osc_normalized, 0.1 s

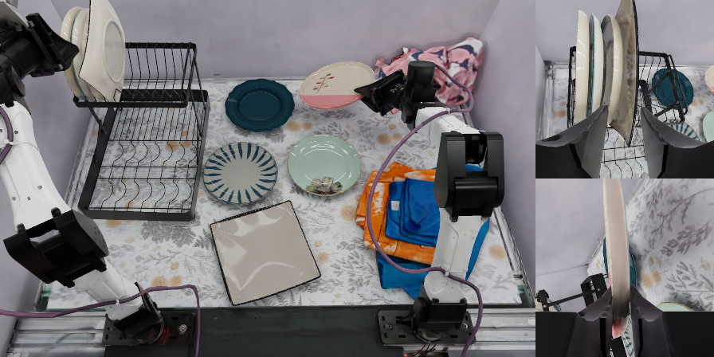R 574 -211 145, 80 39 -45, -31 -38 -87, 13. L 438 422 428, 95 -19 -26, -12 -96 24, 33. Camera -185 18 964, 52 2 -86, 0 -100 -2

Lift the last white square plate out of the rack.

[0.000, 0.000, 0.000, 0.000, 0.000, 0.000, 1.00, -0.001, 0.001, 0.005, 0.000, 0.000, 0.000, 0.29]
